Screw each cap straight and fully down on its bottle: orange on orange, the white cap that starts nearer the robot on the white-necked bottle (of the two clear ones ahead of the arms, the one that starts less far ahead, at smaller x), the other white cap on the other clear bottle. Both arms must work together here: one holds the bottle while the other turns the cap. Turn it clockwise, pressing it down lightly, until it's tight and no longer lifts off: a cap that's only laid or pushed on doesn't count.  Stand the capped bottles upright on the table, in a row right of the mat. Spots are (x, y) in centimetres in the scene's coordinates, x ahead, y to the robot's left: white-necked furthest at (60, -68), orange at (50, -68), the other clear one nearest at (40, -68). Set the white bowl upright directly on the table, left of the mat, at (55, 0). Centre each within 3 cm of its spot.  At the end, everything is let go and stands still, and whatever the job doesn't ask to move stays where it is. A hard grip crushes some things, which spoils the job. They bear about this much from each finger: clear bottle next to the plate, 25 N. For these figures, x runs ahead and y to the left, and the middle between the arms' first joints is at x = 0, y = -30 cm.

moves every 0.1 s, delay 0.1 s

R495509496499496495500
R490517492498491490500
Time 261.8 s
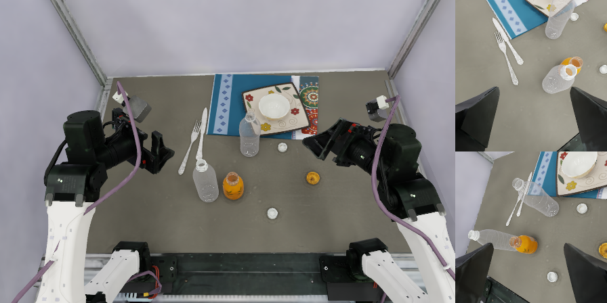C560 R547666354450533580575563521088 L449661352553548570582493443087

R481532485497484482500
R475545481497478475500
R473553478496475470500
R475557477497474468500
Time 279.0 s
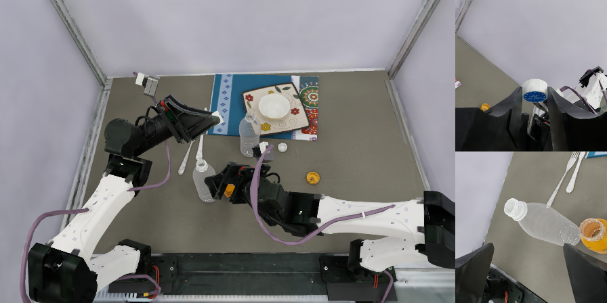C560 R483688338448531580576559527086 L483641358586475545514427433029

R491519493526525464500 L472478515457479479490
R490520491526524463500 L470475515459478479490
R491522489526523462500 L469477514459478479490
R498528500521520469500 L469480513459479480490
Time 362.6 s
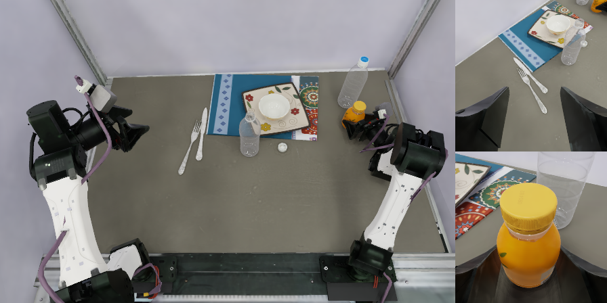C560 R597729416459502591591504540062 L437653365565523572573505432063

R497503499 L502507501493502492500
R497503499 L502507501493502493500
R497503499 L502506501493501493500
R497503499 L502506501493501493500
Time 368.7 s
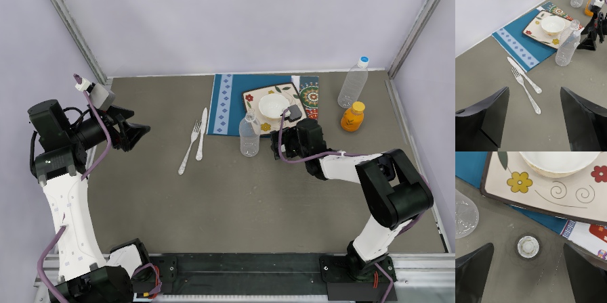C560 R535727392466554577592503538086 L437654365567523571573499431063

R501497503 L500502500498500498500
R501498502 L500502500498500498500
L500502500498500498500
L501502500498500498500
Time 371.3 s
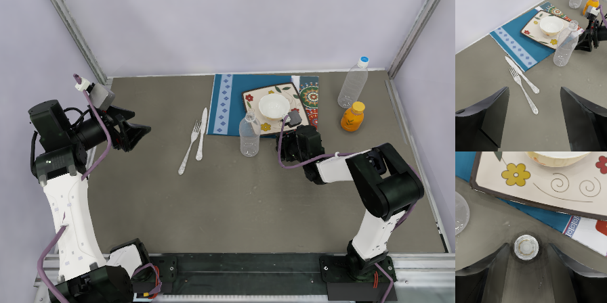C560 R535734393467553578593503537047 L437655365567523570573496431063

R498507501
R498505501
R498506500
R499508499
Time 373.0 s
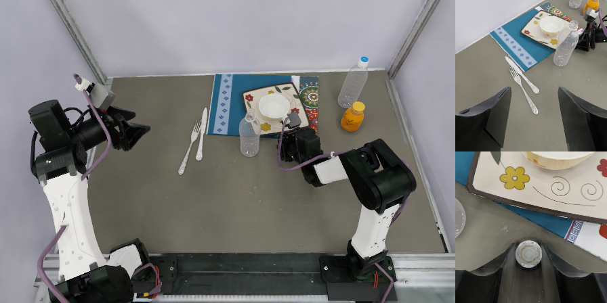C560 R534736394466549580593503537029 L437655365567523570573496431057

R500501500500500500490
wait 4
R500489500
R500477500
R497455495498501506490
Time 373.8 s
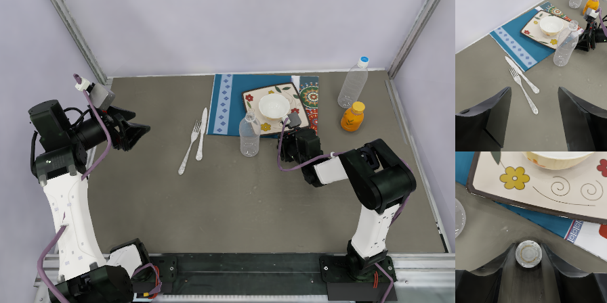C560 R534736394467549580593503537029 L437655365567523570573496431057

R494434492498502511490
R486421487497504523490
R479421482496506531490
R474434475492506537490 L511502498500506498500
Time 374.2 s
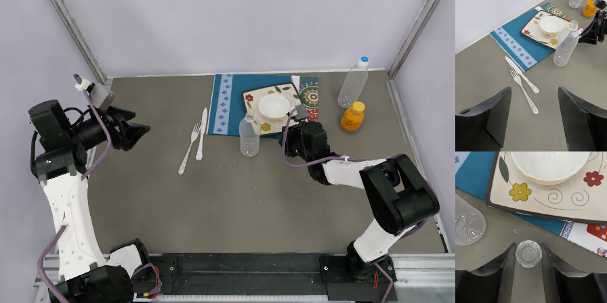C560 R534717391464544582593517532029 L437655365567523570573496431057

R471445470489505540490 L522504497501512497500
R469449467488505542490 L541507494502522495500
R471451465488505542490 L556507491503529493500
R472452464488505543490 L563506489505533491500
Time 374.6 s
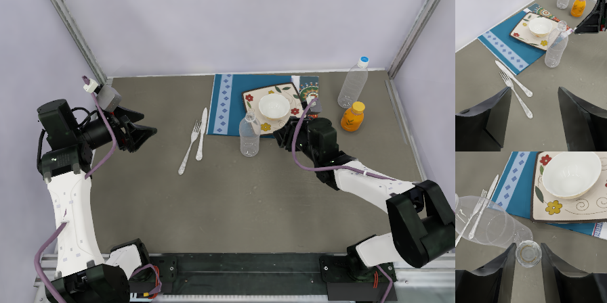C560 R528702385456535583584548524029 L444657365576521561564494423057

R474453464488505542490 L564504489506534490500
R475453466488506542490 L564502489507534490500
R477452467489507542490 L564500490507534490500
R479451469489508542490 L563498490508532491500
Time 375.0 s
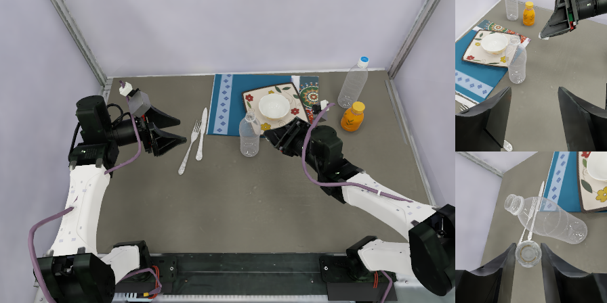C560 R520688375448523582559579516029 L465662362594512531532490406057

R482451471489510542490 L561497491508529491500
R482448473490511543490 L553493494507519493500
R483446474490511543490 L545490496506510495500
R482457482492510534490 L531487499505502497500
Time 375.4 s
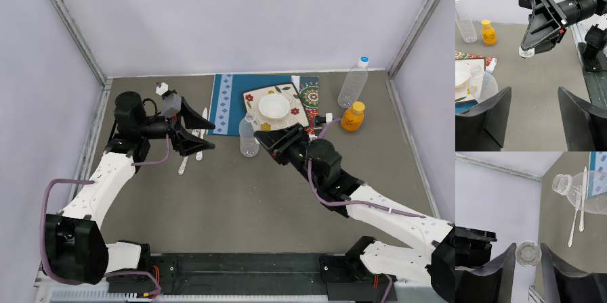C560 R511673363446509584521598502029 L486665358600503500500492400057

R483467491495509526490 L522488503504498498500
R488475500498508516490 L515491507502496499500
R491478504500506511490 L512493509501495499500
R496476504502504508490 L509492508501495499500
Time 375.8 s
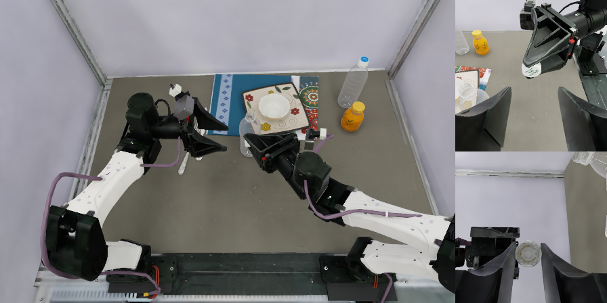C560 R506672360450507586505600494029 L490664357600502497497494400057

R499473503503503507490 L506490507502495499500
R499474501504501505490 L504490507502496499500
R498477500504500504490 L503491506502496499500
R497478499503500504490 L503491506502497499500
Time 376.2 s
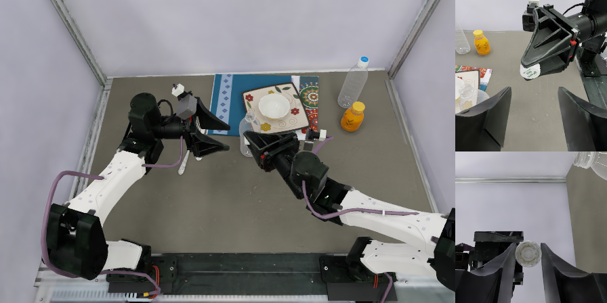C560 R506671361452506588501600494029 L492664357600502499499494400057

R497478499503500504490 L503491506502497499500
R497479499503500503490 L503491506501497499500
R496479499503499503490 L503491505501497500500
R496480499503499503490 L503492506501496500500
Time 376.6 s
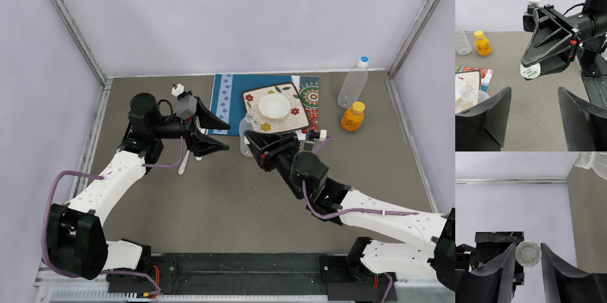C560 R506670361453506588500600494029 L492664358600502499499495400057

R496480499503499503490 L503491506501496500500
R496480499503499503490 L503492505501497500500
R496481499503499503490 L503492505501497500500
R496480499503499503490 L503492505501497500500
R497483499503499502490 L503492505501497500500
R497488498 L503492505501497500500
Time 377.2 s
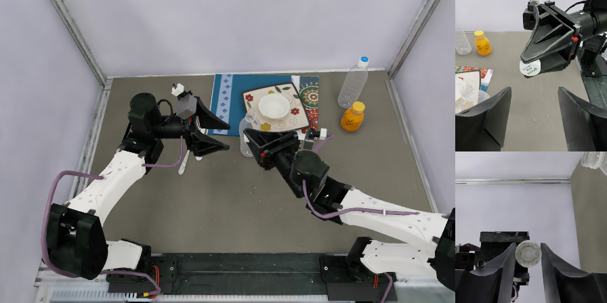C560 R506668362453504588499600495029 L492664358600502499499495400057

R498489498 L503492505501497500500
R498489498 L503492505501497500500
R498489498 L503492505501497500500
R498489498 L503493504501497500500
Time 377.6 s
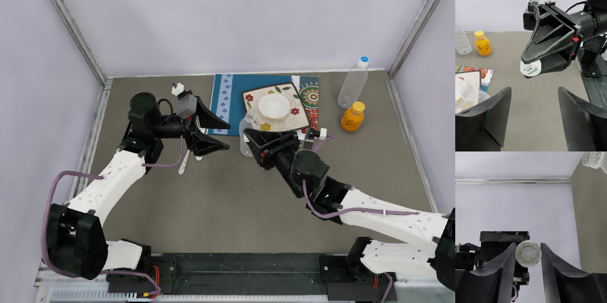C560 R506668362453504588499600495029 L492663358600502499499495400057

R498489498 L502497503
R498489499
R498489498
R498490499
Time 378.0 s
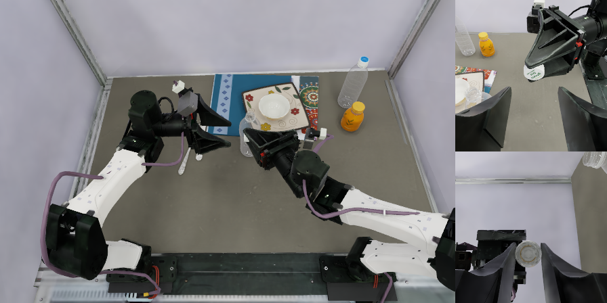C560 R506668362453504588499600495029 L492662359600502501501495400057

R498491499
R499491499
R499496499501500500490 L509502500
R500501500500500500490 L518505500
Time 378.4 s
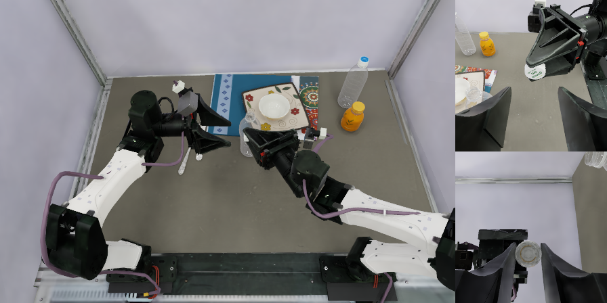C560 R505667362453503588499600495029 L493662359600502502502495400057

L527507500
L530508503
L524504506
L517498507503498498500
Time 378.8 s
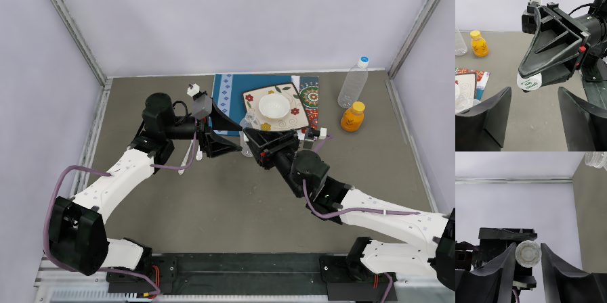C560 R505667362453503588498600495029 L502666357600504499500492400057

L508494507504497498500
L503492506505498497500
L501493504504499498500
R500502500 L501493503504500498500
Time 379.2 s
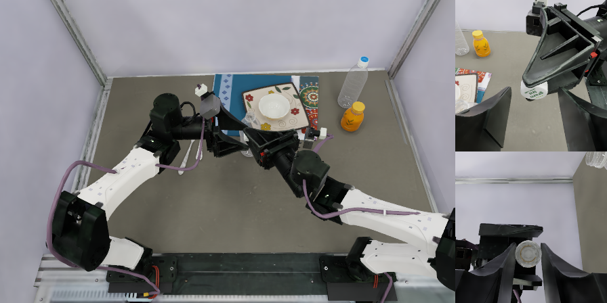C560 R505667362453503588498600496029 L503667359600504502502492400057

R500502500 L501494503503500498500
R500502500 L501495502503500498500
R500502500 L501496502503500498500
R500502500 L501496502503500498500
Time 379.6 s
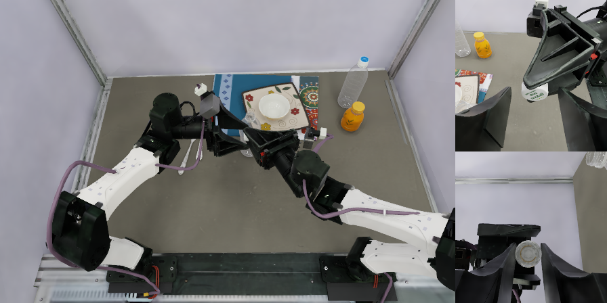C560 R505667362453503588498600496029 L503666359600503502502493400057

L501496502
L501497502
L501497501
L501497502
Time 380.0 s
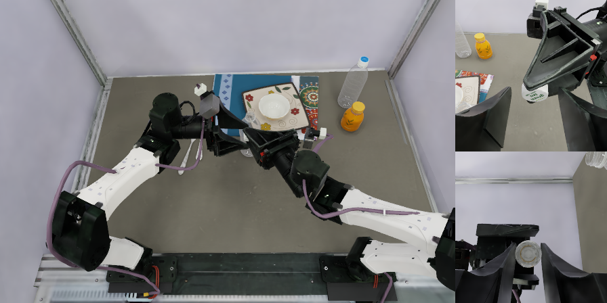C560 R505667362453503588498600496029 L503666359600503502502494400057

L501497501
L501497501
L501497501
L501497501
L501497501
L500498501
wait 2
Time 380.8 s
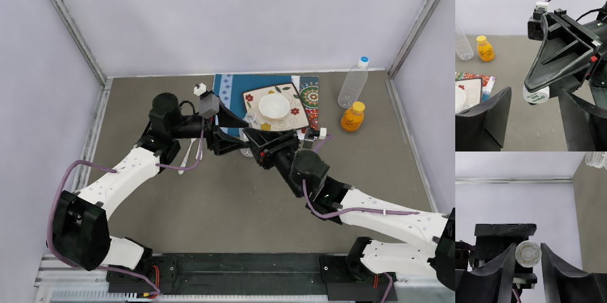C560 R505667362453503588498600496029 L504665359600502502502496400057

hold
hold
hold
hold
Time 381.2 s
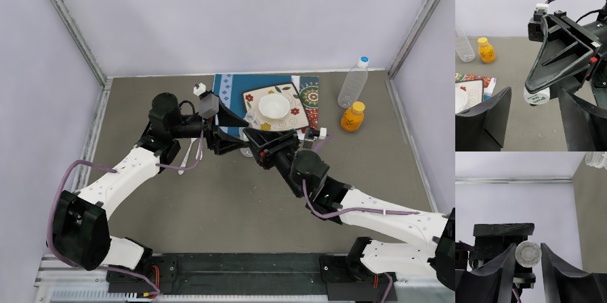C560 R505667362453503588498600496029 L504664359600501502502497400057

L499501499
R499500500 L499501499500500501500
hold
hold
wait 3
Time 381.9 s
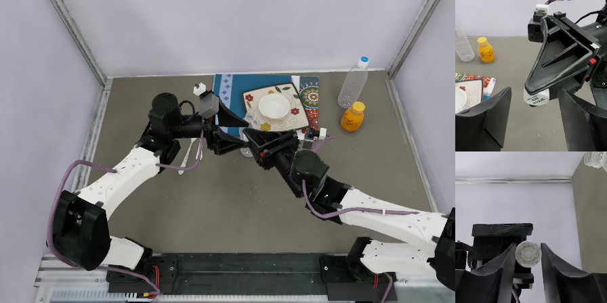C560 R505668362453503588499600495029 L504665359600501502502497400057

hold
hold
L499498499
L499497499
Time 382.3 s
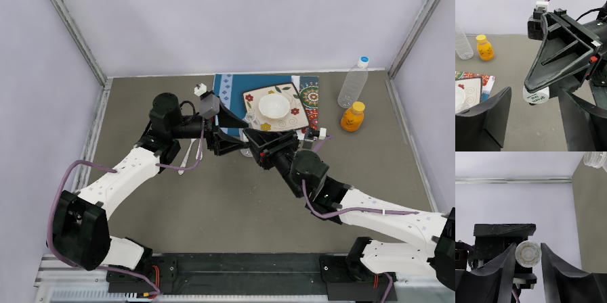C560 R505668362453504588499600495029 L503665359600502502502496400057

L499497499
L499496499
L500496499
L500496499
L499496499
L499496499
L499496499
L500496499
L500496499
L499496499
L499496499
L500496499
L500496499
L500496499
L499496499
L500496499
R500500500 L499497499
R499501500 L499498499500500500500
L499498499
L499498499
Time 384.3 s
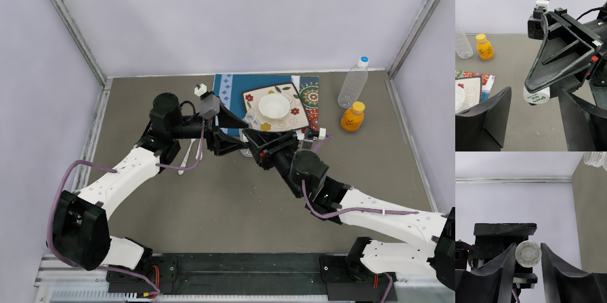C560 R505668361452504588499600495029 L503666359600503502502496400057

L499497499
L499497499
L499496499
L499496499
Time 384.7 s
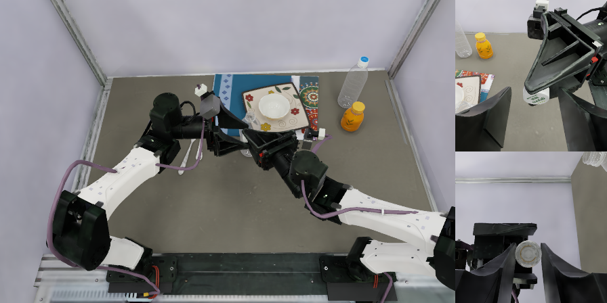C560 R505668362453504588499600495029 L503666359600503502502495400057

L499496499
L499496499
L499496499
L499496499
